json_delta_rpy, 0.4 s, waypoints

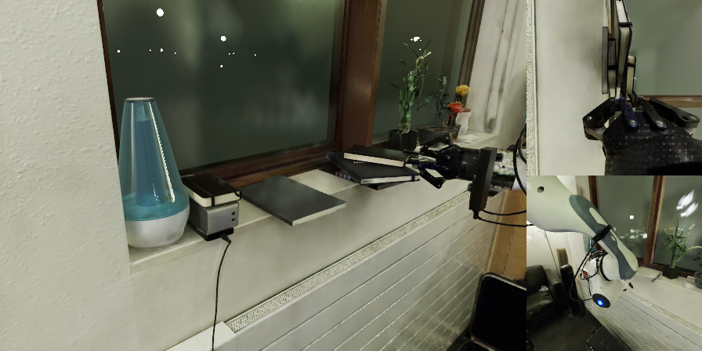R 716 -135 53, 95 31 0, 0 0 100, 19. Camera 317 683 278, 72 -62 -31, -65 -76 0

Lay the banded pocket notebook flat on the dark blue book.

{"arm": {"position": {"x": -1.5, "y": 0.5, "z": 1.9}, "rotation": {"roll": 0.4, "pitch": 0.3, "yaw": 0.0}, "grip": 0.36}}
